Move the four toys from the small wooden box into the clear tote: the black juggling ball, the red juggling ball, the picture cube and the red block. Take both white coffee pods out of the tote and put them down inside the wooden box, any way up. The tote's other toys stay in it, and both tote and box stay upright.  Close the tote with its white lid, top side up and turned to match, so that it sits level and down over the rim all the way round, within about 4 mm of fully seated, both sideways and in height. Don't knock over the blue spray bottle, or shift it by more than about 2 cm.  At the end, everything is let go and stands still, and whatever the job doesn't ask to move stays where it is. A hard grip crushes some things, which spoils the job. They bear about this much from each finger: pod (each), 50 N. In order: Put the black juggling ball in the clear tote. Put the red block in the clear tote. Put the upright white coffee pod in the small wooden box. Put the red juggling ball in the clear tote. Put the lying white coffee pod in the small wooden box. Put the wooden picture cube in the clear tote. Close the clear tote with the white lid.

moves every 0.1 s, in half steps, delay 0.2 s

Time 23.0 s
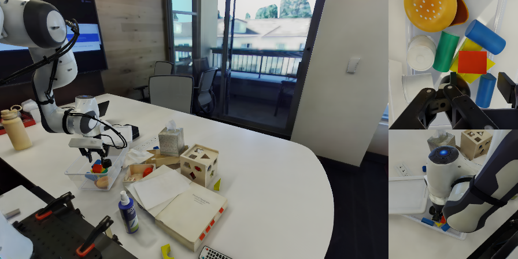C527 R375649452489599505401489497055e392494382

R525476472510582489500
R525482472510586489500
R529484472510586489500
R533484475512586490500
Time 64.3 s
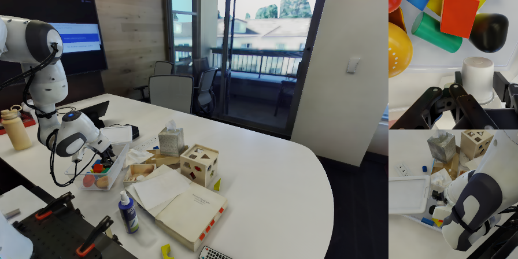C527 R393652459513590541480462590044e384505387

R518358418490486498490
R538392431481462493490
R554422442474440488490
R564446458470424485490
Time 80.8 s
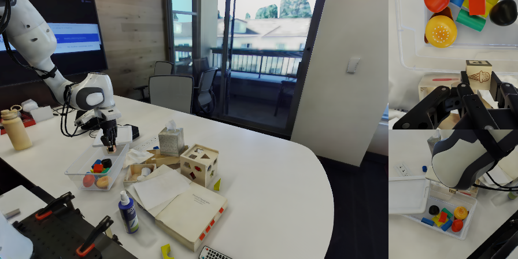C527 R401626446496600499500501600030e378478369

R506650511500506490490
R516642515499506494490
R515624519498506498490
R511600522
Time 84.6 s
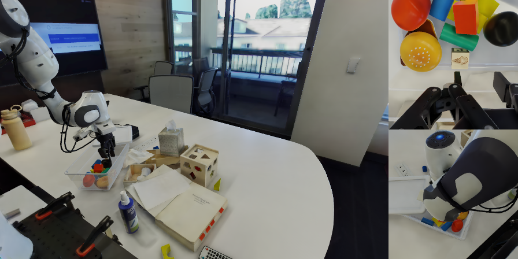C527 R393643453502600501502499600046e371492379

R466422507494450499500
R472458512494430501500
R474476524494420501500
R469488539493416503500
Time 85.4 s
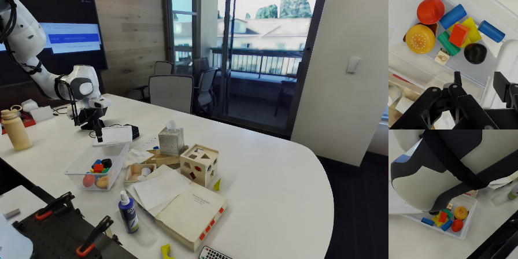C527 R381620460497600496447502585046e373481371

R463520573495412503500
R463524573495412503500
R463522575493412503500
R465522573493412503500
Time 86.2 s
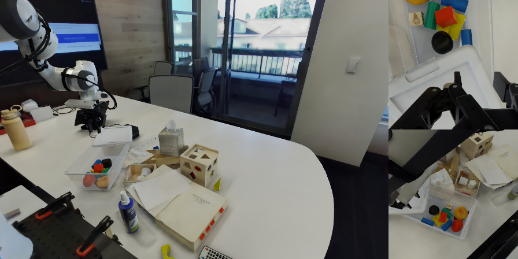C527 R368619476495599487401496511046e377493381

R476526561498444500500
R481528554500466498500
R484530546501480496500
R492528533501490494500
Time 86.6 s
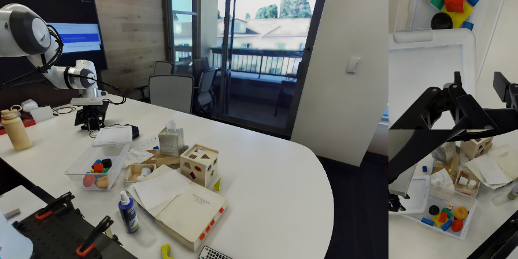C527 R364620483496599484403492476046e378501386

R498524524501496494500
R501518518501498494500
R502516514501498494500
R502514512501498494500
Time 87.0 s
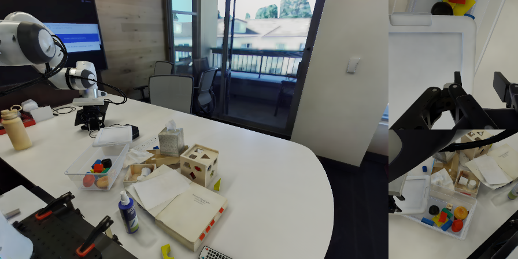C527 R362621486497598483405492471046e377507388

R502514511503498494500
R501514508
R499512506
R499506506
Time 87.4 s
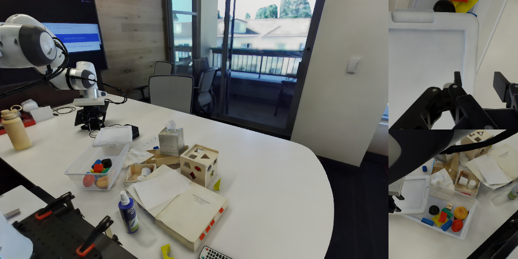C527 R362622487498599483405493470046e377508388

R499502506
R499500504
hold
hold
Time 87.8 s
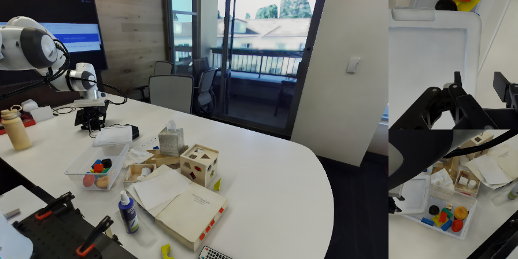C527 R362623487499599483405494469046e377510389

hold
hold
hold
R501500496
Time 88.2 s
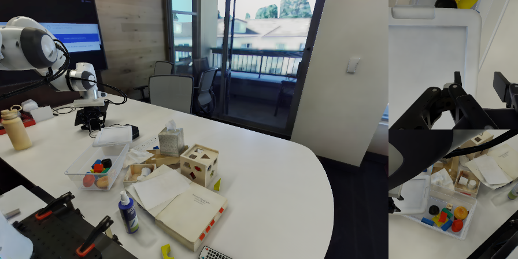C527 R362623488499599484405494470046e377510389

R501500496
R501500496
R501500496
R501498496
R501498496
R500496498
R500496498
R500496498
R495510505
R492524513
R489540516
R486552522
R488556526
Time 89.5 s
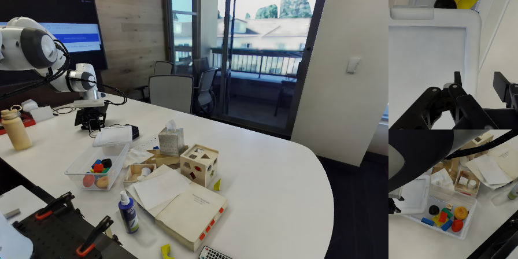C527 R362624488499599484405494470046e377510389

R489546527
R490540525
R492534523
R492530521
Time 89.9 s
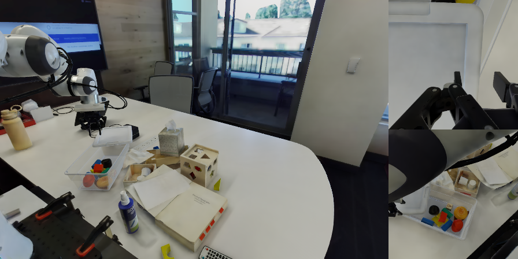C527 R361630488499599483405494470046e376515390

R493530519
R493528519
R493528517
R493528515
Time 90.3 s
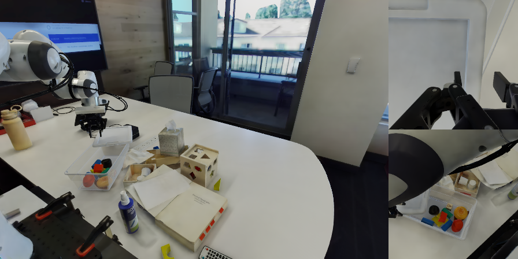C527 R361633489499599483405494470046e376518391

R493524515
R493518515
R493514515
R495512515
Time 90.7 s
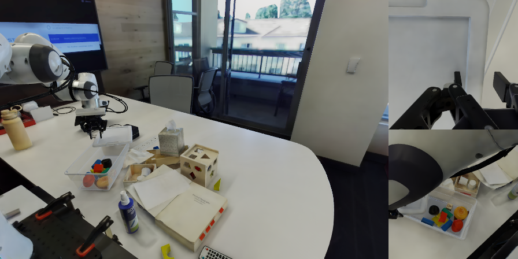C527 R361636489499599483405494470046e376520391

R496510513
R496510512
R498506510
R499502508
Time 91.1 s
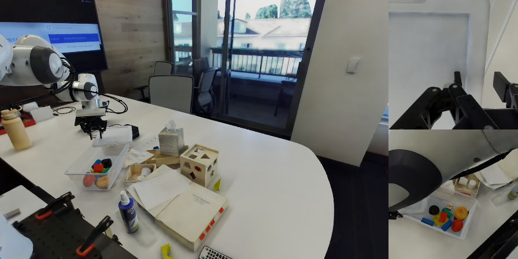C527 R360637490499599484405494470046e376522392

R501498504
R502496500
R503494496
R503496494
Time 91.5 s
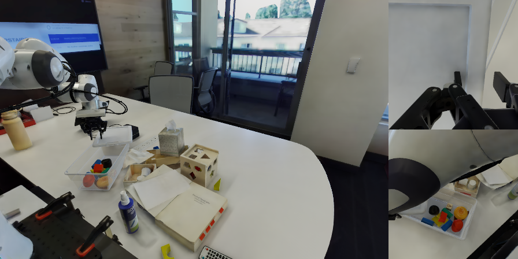C527 R359638491499599485405494470046e376524392

R503496494
R503498494
R503498496
R501498496
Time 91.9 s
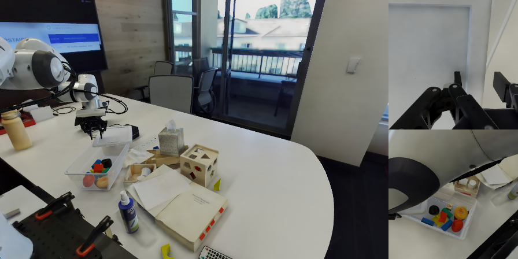C527 R360637491499599485405494470046e376524392

R501498496
R501498496
R501498496
R501498496
R501498496
R501498496
R499498496
R498498498
R498496498
R500496498
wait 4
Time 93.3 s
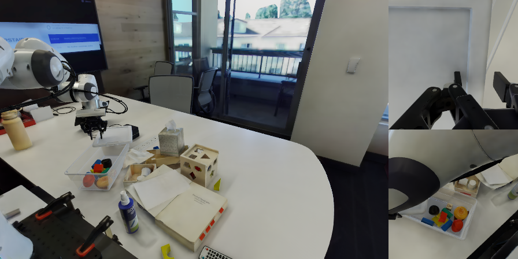C527 R360637491499599484405494470046e375524392

hold
hold
hold
R500502502500500500460
R500502502500500500460
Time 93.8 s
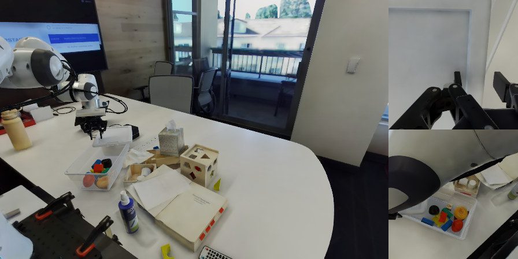C527 R360637490499599484405494470046e375523392

R500502502500500500460
R500502502500500500466
R500502502500500500473
R498502502500500500474
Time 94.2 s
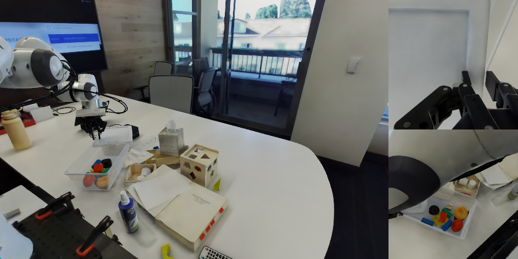C527 R360637490499599484405494470026e375523392

R498502502500500500474
R498502502
R498486502
R498470502
R497452483502504498490
R494434463505506497490
R493442430509512495490
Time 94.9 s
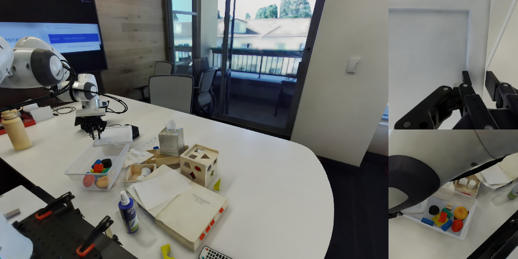C527 R360637491499599484405495470026e375523392

R494454404511516494490
R496468390511516494490
R498478376511518494490
R499480372511518494490
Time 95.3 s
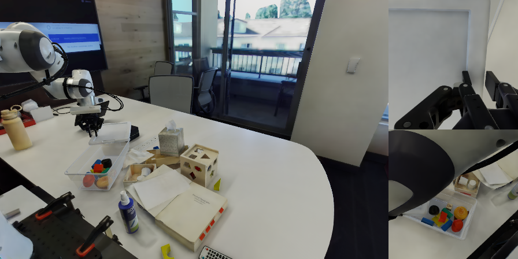C527 R358631488500599488403497474026e375511389

R500480378511518494490
R498478378513518492490
R496476380515518492490
R496476390513516492490
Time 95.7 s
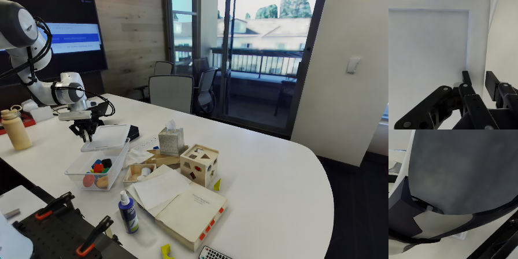C527 R357631472502600494401501484026e372495381

R494476390513514492490
R496476392515514492490
R498478416513510496490
R496486424511510496490
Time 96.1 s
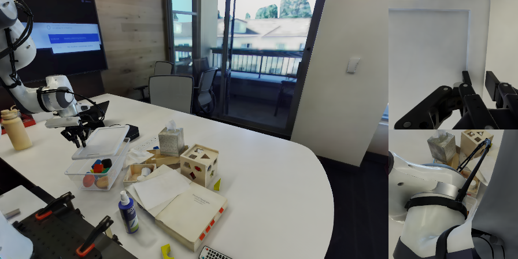C527 R357630459505600499400505492026e369486375

R499492435511510496490
R500494453511508496490
R496504463509504497490
R495510471
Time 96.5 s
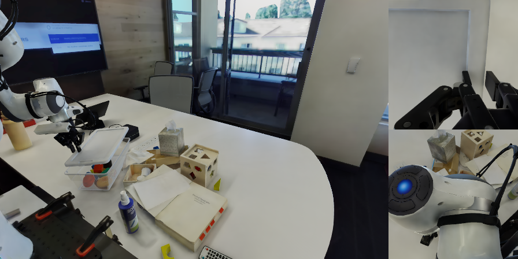C527 R356630448508600503400508500026e366480369

R495510479
R498512488
R497514495
R496516499
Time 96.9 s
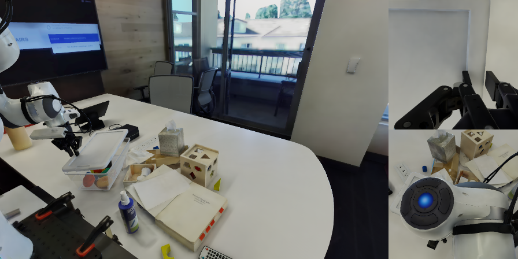C527 R356632443509599505400508503026e364480368

R496522501
R495520503
R495522503
R493522505
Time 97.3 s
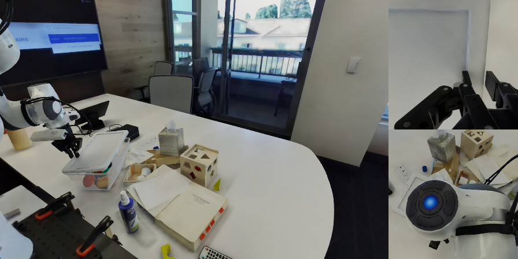C527 R356634442509599506400508503026e364480368

R493516505
R493512507
R492508509
R490506509
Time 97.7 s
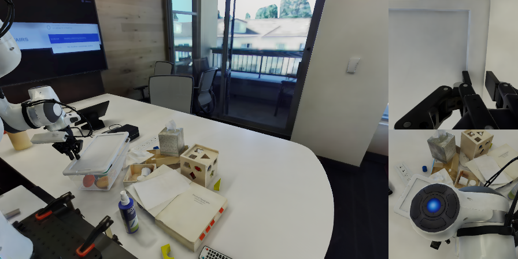C527 R357636441509599506400509503026e364481369

R490506509
R490506509
R493506507
R493504507
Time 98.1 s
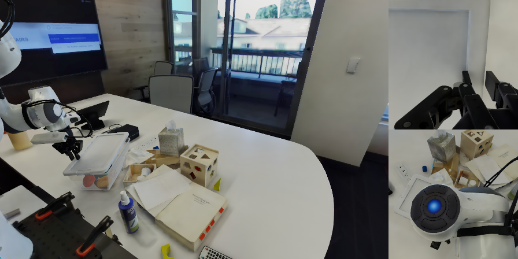C527 R357637441509599506400509502026e363482369

R495504505
R495502503
hold
hold
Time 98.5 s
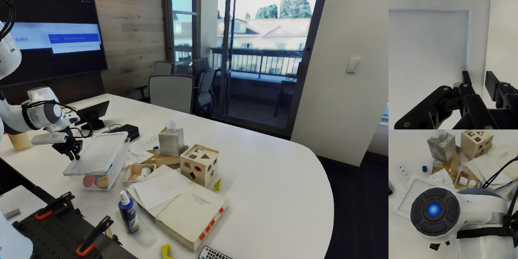C527 R356637442509599507400509502026e363482370

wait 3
R500500500496500499490
R500504500
R499504504
R501504506494502499490
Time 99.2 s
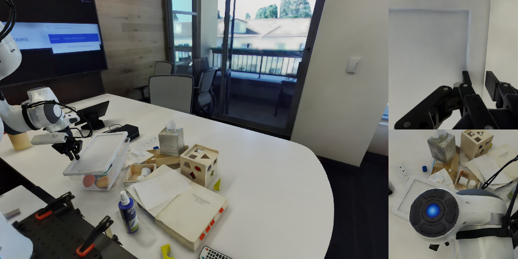C527 R355637443509599507400509502026e363483370

R501504506492502499490
R503504507490502500490
R501506504490502500490
R503508505490502500490
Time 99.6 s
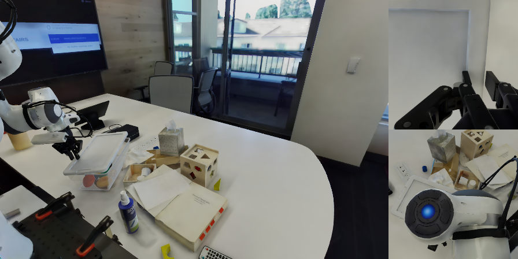C527 R355638444509599506400509501026e363483371

R503508505490500500490
R502506502489500502490
R504504503491500503490
R506502501493500503490
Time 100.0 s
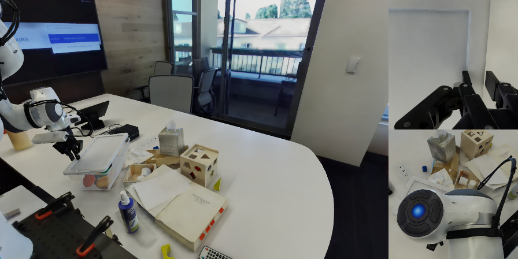C527 R355639444510599503401510502026e363484371

R508500499
R513500496
R511500496
R511500496
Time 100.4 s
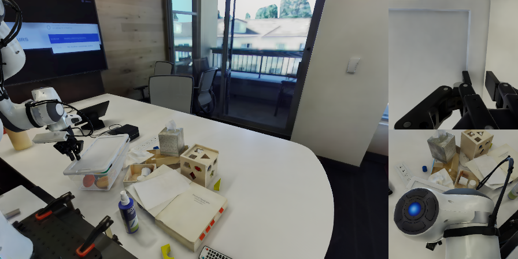C527 R355639444510599501401510502026e364485372

R511500496
R511500496
R509500495
R503500496
R496498497
R496498497
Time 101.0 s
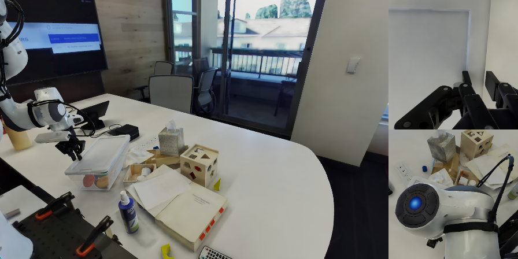C527 R357639444509600500400509502026e365485373

R496498497
R496498497
R496498497
R496500497
